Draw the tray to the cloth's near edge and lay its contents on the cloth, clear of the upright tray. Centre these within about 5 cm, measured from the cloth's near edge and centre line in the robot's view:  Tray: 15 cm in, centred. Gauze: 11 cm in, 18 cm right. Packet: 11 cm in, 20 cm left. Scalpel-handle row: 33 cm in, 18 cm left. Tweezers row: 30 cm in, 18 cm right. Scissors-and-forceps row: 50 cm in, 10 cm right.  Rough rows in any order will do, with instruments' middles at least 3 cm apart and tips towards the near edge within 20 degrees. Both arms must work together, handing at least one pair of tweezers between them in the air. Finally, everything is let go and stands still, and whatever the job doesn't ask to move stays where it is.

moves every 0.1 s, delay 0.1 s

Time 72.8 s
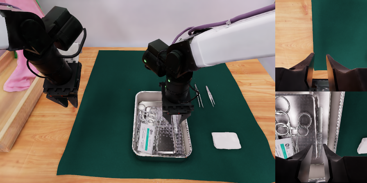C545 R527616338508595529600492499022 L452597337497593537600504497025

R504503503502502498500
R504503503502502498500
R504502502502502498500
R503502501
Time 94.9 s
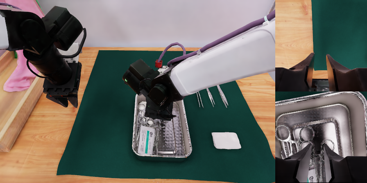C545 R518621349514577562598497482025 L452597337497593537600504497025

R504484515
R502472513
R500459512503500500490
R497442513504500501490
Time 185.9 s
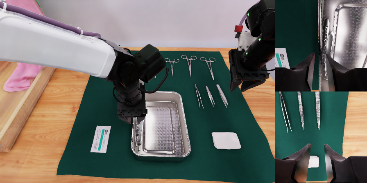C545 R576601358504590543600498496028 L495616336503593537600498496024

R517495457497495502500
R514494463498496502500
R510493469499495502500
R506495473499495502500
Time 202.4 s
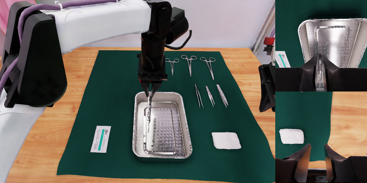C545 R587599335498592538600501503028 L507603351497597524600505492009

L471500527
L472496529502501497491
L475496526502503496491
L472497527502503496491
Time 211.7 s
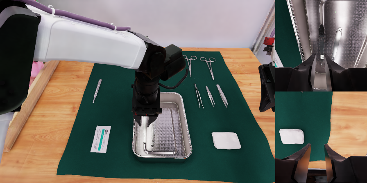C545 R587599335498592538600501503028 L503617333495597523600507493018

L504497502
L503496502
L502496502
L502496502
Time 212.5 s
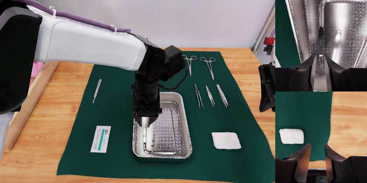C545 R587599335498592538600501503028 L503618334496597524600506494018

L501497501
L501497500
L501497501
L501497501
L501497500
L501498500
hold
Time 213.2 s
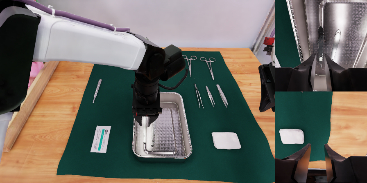C545 R587599335498592538600501503028 L504617334496597524600505495018

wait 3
L500505500
L500509500
L500509500
L499512499
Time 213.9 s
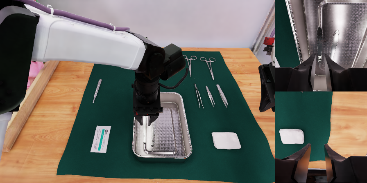C545 R587599335498592538600501503028 L504617334497597525600504495018

L498514498
L497514498
L497515497
L497516497
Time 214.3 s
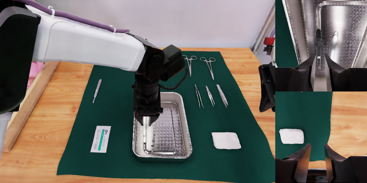C545 R587599335498592538600501503028 L505618335498597526600503495018

L497518497
L496519497498500502500
L496518497498500503500
L496517496498500503500
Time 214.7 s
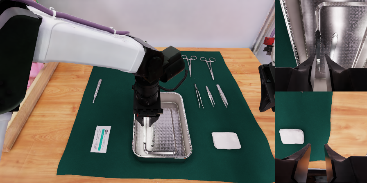C545 R587599335498592538600501503028 L505619335499596526600502495018

L496515497497500503500
L496515496497500503500
L495515496497500503500
L495515496497500503500
L495515496497500503500
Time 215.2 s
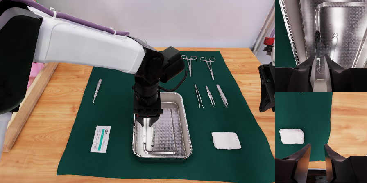C545 R587599335498592538600501503028 L505620335499596526600502495018

L496514496497500503500
L498509497
L499503499
hold
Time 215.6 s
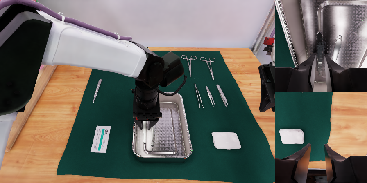C545 R587599335498592538600501503028 L504623334497597525600505495018

hold
L500501499500500500481
L500501498500500500481
L499501498500500500489
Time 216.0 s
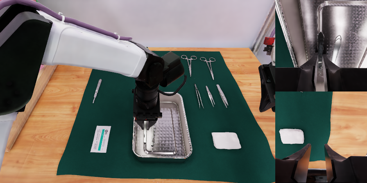C545 R587599335498592538600501503028 L504623334497597525600504495010

L499501499500500501491
L499501499500500501491
L499501499500500501491
L499498499
L498496499
L499490499
L499484499
L499470499
L499456500
L502441502
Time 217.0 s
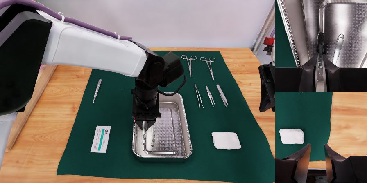C545 R587599335498592538600501503028 L503622333495597523600507495010

L506429504502500497491
L505439503503500496491
L502452501503500496491
L499466499502500497491
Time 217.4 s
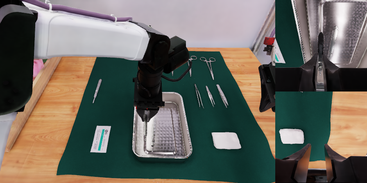C545 R587599335498592538600501503028 L504611334494597522600507495010

L501472500502500497491
L504473502503500496491
L505473504504500495491
L506475504504500495491
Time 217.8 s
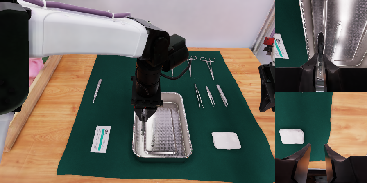C545 R587599335498592538600501503028 L502610333492597521599509495010

L505480503503500495491
L504489502502500497491
hold
L500505499
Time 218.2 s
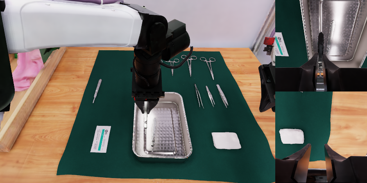C545 R587599335498592538600501503028 L504602334497597525600504495010

L500506499
L500506499
L500505499
L500505499
L500505499
L500505499
L500505500
L499505500
L496505514500500500491
L493504529500500498491
L490502542501500497491
L489498553503501495491
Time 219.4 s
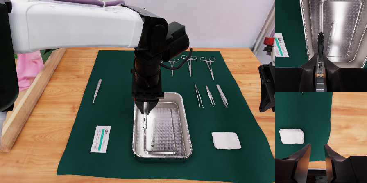C545 R587599335498592538600501503028 L503604336496597524600505496010

L490495556504502494491
L492495553504504493491
L494498552504505493491
L493501551503505494491
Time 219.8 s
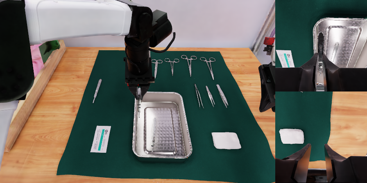C545 R587599335498592538600501503028 L499604351500597525600501498010

L493501549503504494491
L493507548503504495491
L493512545503504496491
L495513538503504496491
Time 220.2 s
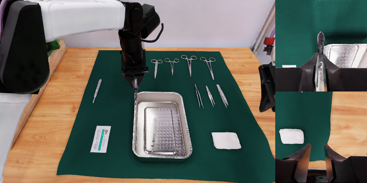C545 R587599335498592538600501503028 L497606363503597526600498498010

L495518536503504497491
L496517533503504497491
L497516533504503497491
L498509527504503497491
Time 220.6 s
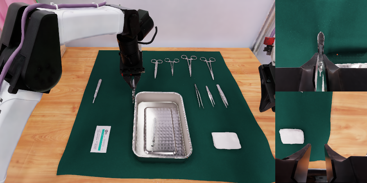C545 R587599335498592538600501503028 L495614372504597525600497497010

L498507523504503497491
L499504521504503497491
L500504522504502496491
L498505521504502497491
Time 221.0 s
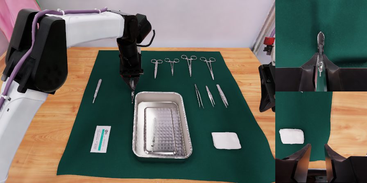C545 R587599335498592538600501503028 L494619376504597525600497496010

L497505519503502497491
L498503518503502497491
L499503516504502497491
L500503514504502497491
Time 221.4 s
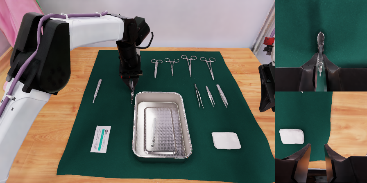C545 R587599335498592538600501503028 L493622378504597525600497496010

L500504512504502497491
L498504510502501498491
L497504507
L496504506
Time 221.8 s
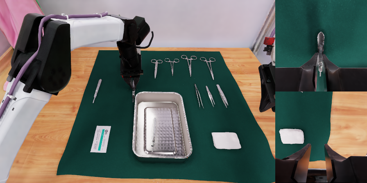C545 R587599335498592538600501503028 L494622380506596528600495496010

L496503506
L496501506
L496501506
L496501506
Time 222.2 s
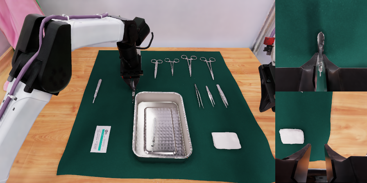C545 R587599335498592538600501503028 L494623380506596527600495496010

L498501505
L499501502
hold
hold
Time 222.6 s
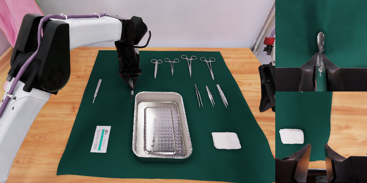C545 R587599335498592538600501503028 L493623382507596528600494495010

hold
L500501499500500500514
L500501499500500500508
L500501499500500500507
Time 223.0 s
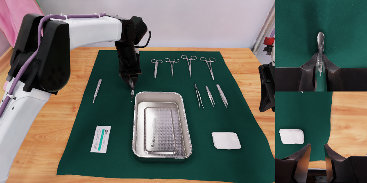C545 R587599335498592538600501503028 L493623382508596528600493495015

hold
hold
hold
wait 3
L499496498
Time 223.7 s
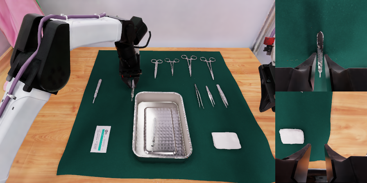C545 R587599335498592538600501503028 L494623382508596528600493494018

L499493499
L500477496501500500500
L501462494503500500500
L507448478503501502500
L512436465504501504500
L518435457504502505500
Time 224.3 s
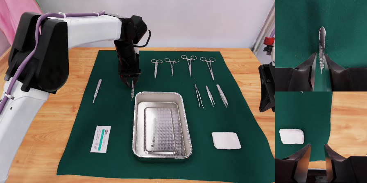C545 R587599335498592538600501503028 L493620380506596527600496494018

L521442454503501505500
L517455455502500506500
L505472469500497506500
L503480468500496507500
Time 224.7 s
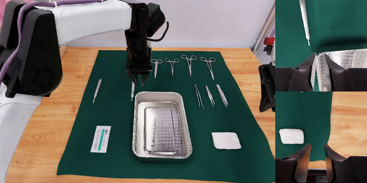C545 R587599335498592538600501503028 L500607368504595530599499488018

L504481466501497507500
L508481459501498508500
L509478467502498505500
L511477467503498505500
